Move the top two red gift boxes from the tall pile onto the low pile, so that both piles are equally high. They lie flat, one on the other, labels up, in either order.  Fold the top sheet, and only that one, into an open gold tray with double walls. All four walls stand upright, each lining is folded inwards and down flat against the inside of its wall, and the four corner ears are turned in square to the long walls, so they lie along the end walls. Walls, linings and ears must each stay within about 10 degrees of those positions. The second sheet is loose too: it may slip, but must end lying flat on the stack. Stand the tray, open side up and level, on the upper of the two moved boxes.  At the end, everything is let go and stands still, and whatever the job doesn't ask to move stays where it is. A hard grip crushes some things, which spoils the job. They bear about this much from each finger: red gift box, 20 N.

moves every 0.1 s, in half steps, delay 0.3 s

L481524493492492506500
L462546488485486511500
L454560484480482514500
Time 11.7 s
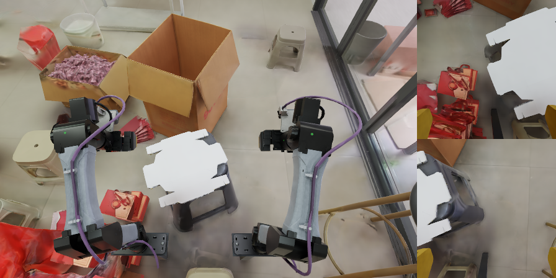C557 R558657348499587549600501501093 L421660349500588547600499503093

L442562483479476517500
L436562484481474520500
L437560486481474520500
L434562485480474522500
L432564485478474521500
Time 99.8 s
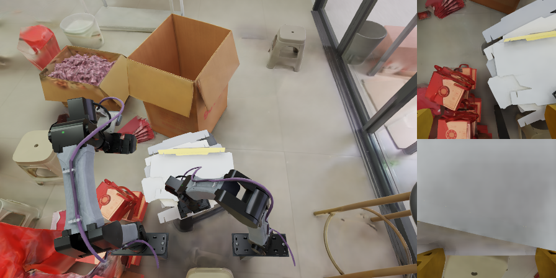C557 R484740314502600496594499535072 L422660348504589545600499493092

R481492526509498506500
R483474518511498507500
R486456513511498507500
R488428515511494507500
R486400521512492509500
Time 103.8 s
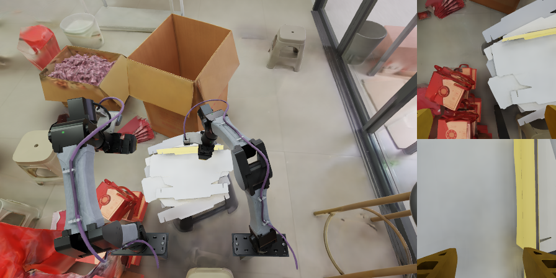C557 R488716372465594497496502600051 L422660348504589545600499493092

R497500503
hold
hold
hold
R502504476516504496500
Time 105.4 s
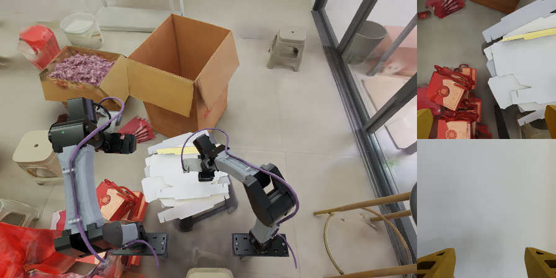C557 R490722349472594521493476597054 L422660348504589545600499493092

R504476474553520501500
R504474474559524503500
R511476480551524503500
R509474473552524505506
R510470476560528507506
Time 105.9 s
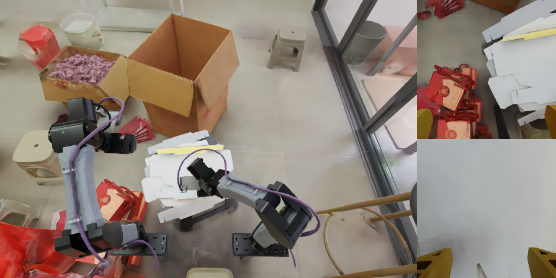C557 R490724336477587544492453588059 L422660348504589545600499493092

R511472480551524509500
R514472470553524509500
R518468471561530511500
R514470477553526511500
R519482474555526510506
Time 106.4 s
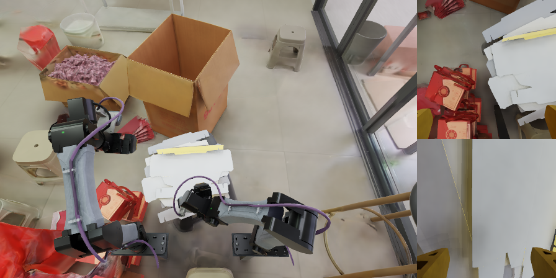C557 R491726325483577562489436576064 L422660348504589545600499493092

R531492475558530508506
R532512465565526502508
R530518470569524505505
R519492497559522513500
R508482502555516520506
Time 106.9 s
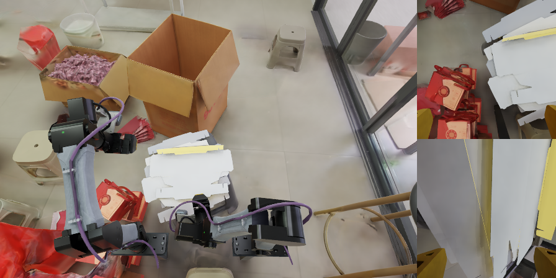C557 R490730313487559580488419558072 L422660348504589545600499493092

R504476501552512521506
R503488495550506513500
R509482496543500509500
R509474504539498508500
R504472507535496507500
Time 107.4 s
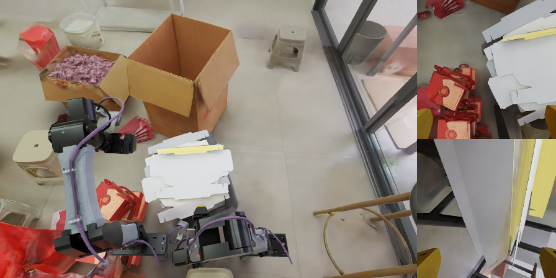C557 R492738310498541591493409540079 L422660348504589545600499493092

R500476506534494504500
R500476502531492502500
R500476502529490499500
R496476501528488497500
R498476501528488497500
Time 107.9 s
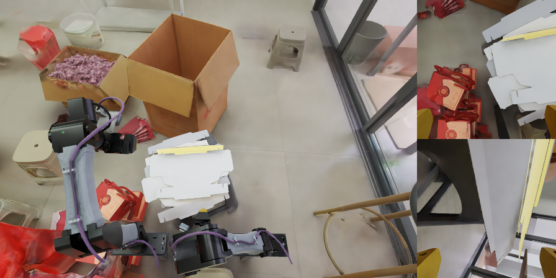C557 R494742309503528596497404528079 L422660348504589545600499493092

R495472503524486496500
R495466503519484497500
R493462502516484496500
R491464502514484495500
R492466500514484493500
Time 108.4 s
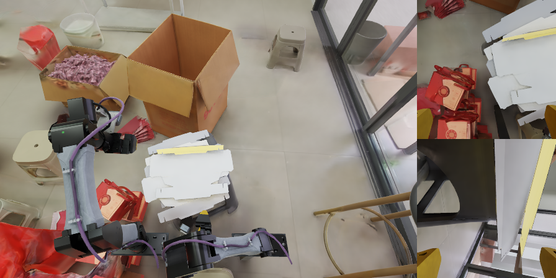C557 R494744309506520598498402520079 L422660348504589545600499493092

R492466500514484493500
R494470500512486495500
R495476503510488494500
R497484503507492498500
R496490501
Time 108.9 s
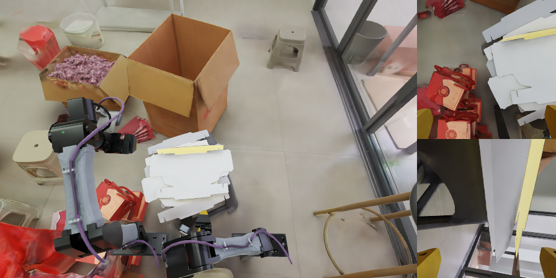C557 R494742309503517599497401517079 L422660348504589545600499493092

R498496500
hold
hold
hold
R499504518
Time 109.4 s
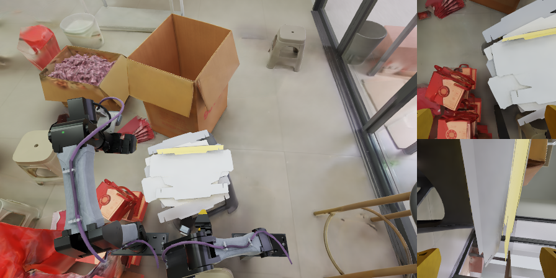C557 R493740310498513599494401512079 L422660348504589545600499493092

R499506537
R495510552
R491514562
R477516544498498508500
R465514524499496510500
R456510510501496511495
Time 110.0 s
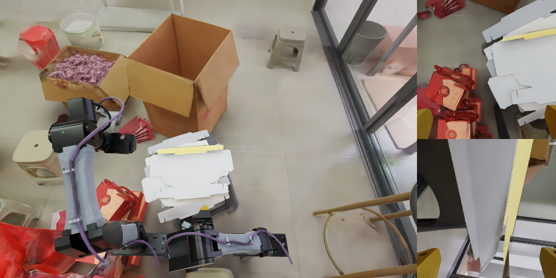C557 R497740316501514599491401514079 L422660348504589545600499493092

R464502503501496511495
R475494500502498509480
R480488497501498511482
R484484496501500511473
R485480494501500511482
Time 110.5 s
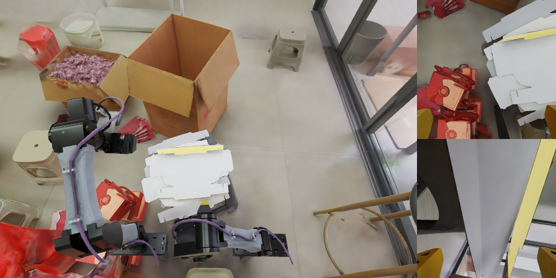C557 R495741319499515599490402515067 L422660348504589545600499493092

R485480492502500509475
R488478491502500509484
R490478491502500509476
R494478492500500508484
R493482494500502508482
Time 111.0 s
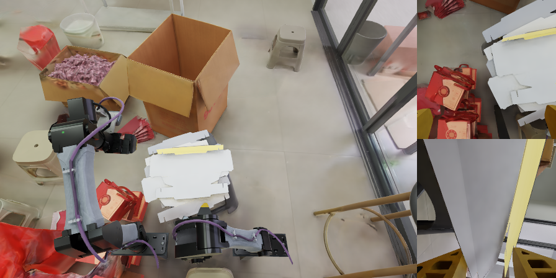C557 R495739318499514599491401514026 L422660348504589545600499493092

R491484494500502508490
R493490496499502506500
R495496497
R495500497
R495500497
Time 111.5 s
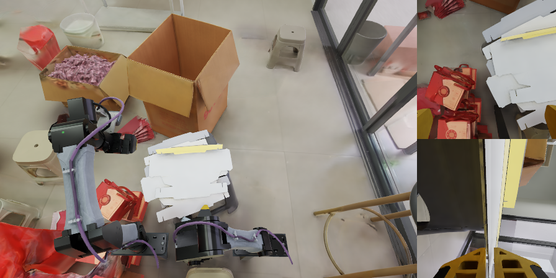C557 R495736317499513599493401513002 L422660348504589545600499493092

R495500505
R495502513
R494502523
R493504529499504504498
R488506532499504504498
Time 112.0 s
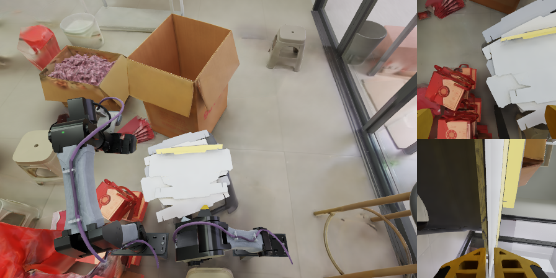C557 R495735317499513599493401513002 L422660348504589545600499493092

R481506528
R481502526
R478502523
R477500525501502504499
R479500526
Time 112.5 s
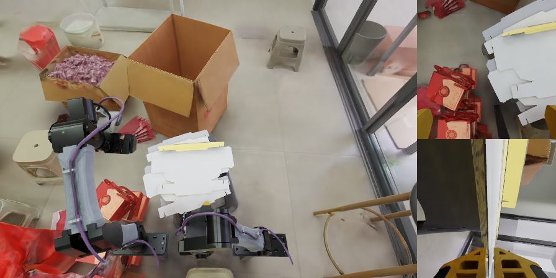C557 R496735321500515599493401515002 L422660348504589545600499493092

R482498520
R484500515
R483500508
R488502507
R492502506
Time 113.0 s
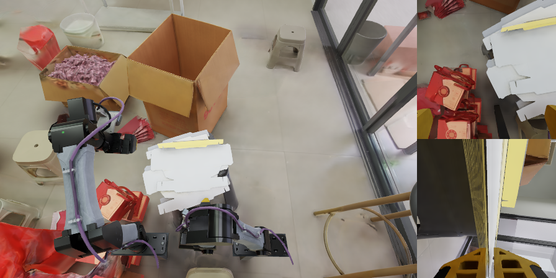C557 R495735325500514599493401514002 L422660348504589545600499493092

R492502506
R495504505
R495504503
R498504501
hold
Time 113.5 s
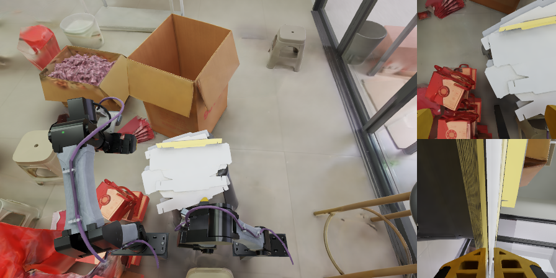C557 R494735325500514599492401514002 L422660348504589545600499493092

hold
hold
hold
hold
hold
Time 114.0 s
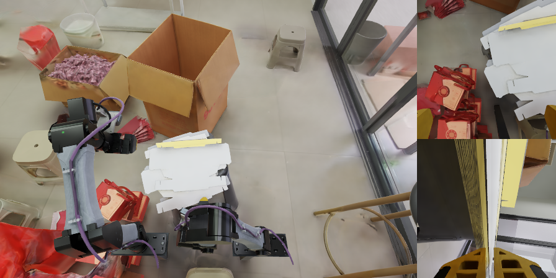C557 R494735325500514599493401514002 L422660348504589545600499493092

R500500500500500502514
R500500500500500502508
R500500500500500502505
hold
hold
hold
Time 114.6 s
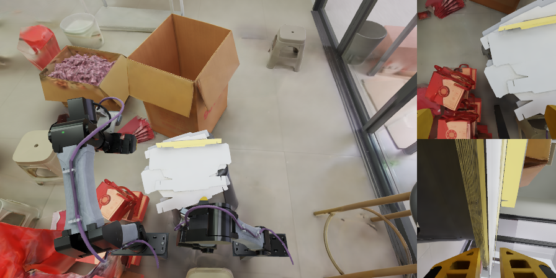C557 R494735325500514599493401514011 L422660348504589545600499493092

hold
R500500498500500502506
R501500494500500500506
R508500477496496499505
R512500460493492496500
R505498464495492497495
R500494475497496497494
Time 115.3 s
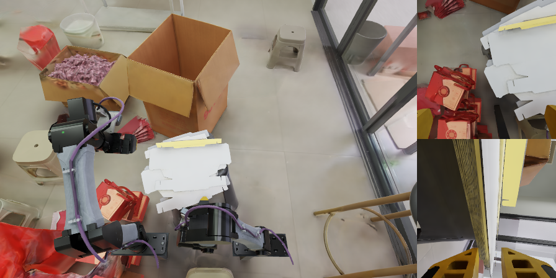C557 R495736325501515599495401515015 L422660348504589545600499493092

R500492492499500498492
R493494494
R493494496499500496493
R490494498
R489494501
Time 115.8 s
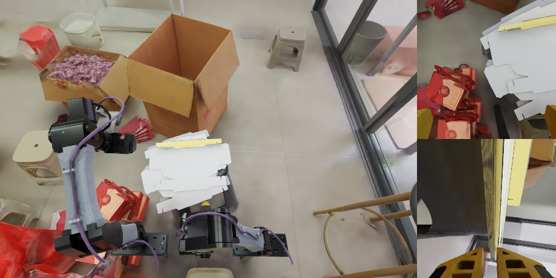C557 R496737321498517598495402517003 L422660348504589545600499493092

R490496506
R486496513
R487496519
R484496523
R476494523
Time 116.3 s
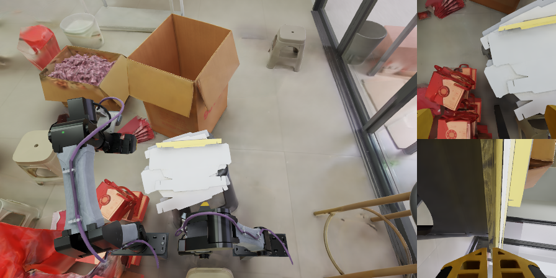C557 R494737321498518598495402518000 L422660348504589545600499493092

R473492516
R477494511
R482496508
R486498505
R493498502
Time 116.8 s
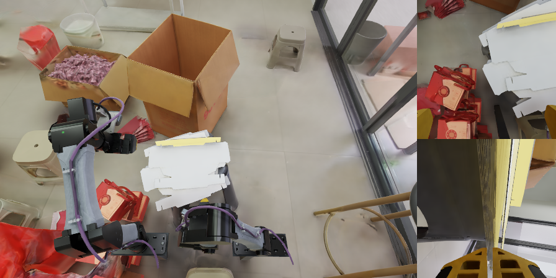C557 R494737325498518598494402518000 L422660348504589545600499493092

R495496495
R501496490
R502496484
R500492484
R493488486
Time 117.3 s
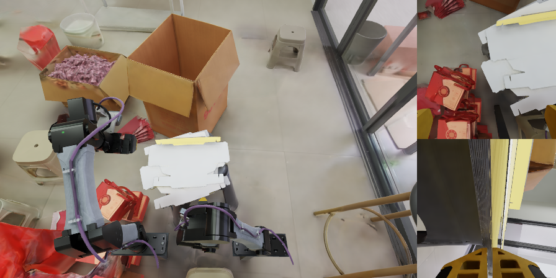C557 R493737326497518598494402518000 L422660348504589545600499493092

R492484490
R493484494
R489482495
R486482497
R484482496
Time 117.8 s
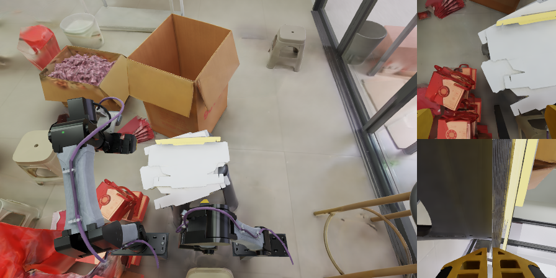C557 R495739324498519598492402519000 L422660348504589545600499493092

R486484497
R490488498
R498492500
R502496500
hold
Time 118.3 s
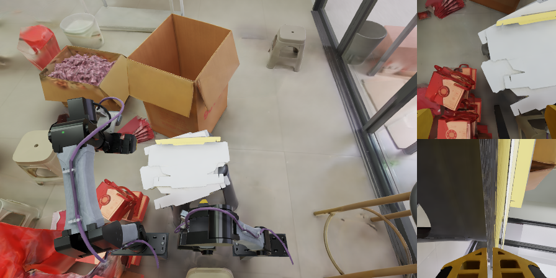C557 R493737323497519598493402519000 L422660348504589545600499493092

hold
hold
hold
hold
hold
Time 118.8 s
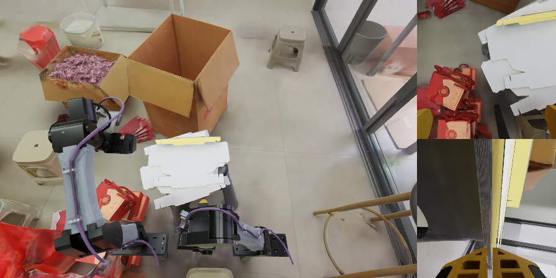C557 R493737323498518598493402518000 L422660348504589545600499493092

R498490501484496500500
R498480501468492498500
R499474504454490495500
R505484503446486486500
R512504503440484477500
R515520500436480469500
R506534500434476469500
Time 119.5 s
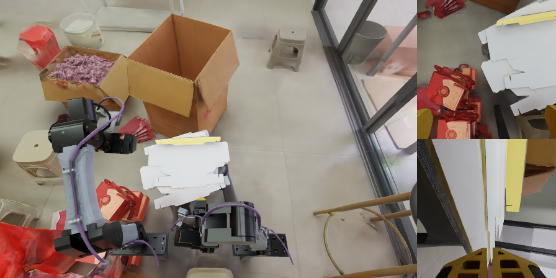C557 R490727324493530595501405530000 L422660348504589545600499493092

R494538500433476473500
R480536499433474479500
R472530497434474485500
R470528495433472489500
R468524494432472491500
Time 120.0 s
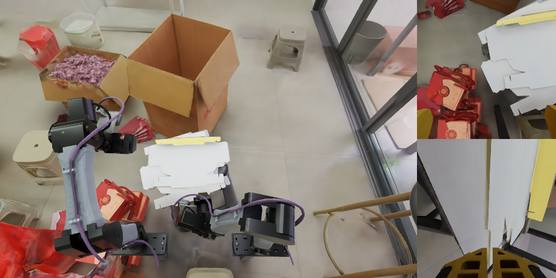C557 R492727327493557582490418557000 L422660348504589545600499493092

R469522492432472493500
R468522490432472493500
R473532485430470493500
R478540480430470491500
R486548472434472492500
